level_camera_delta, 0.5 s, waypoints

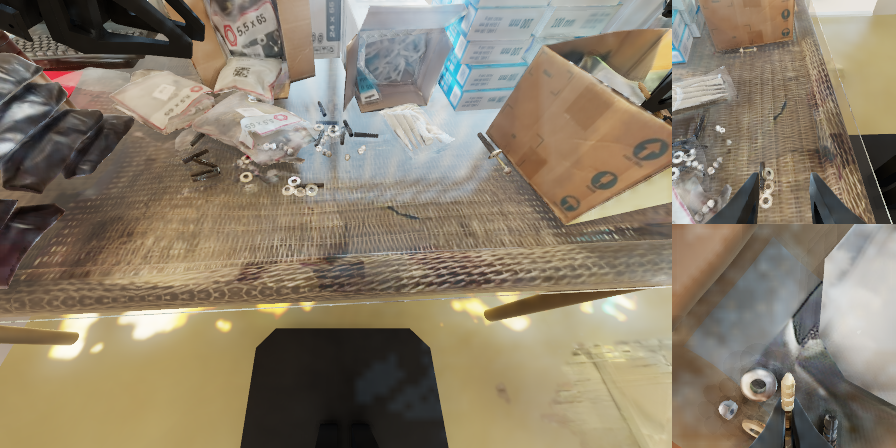R 452 189 308, -14 98 12, 57 -2 82, 3. L -129 83 234, 87 50 -2, -3 0 -100, 29. Base. Camera 332, 0 86 50, 100 0 0

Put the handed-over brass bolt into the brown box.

R502503498499501500497 L498500500500499500502 B500500500
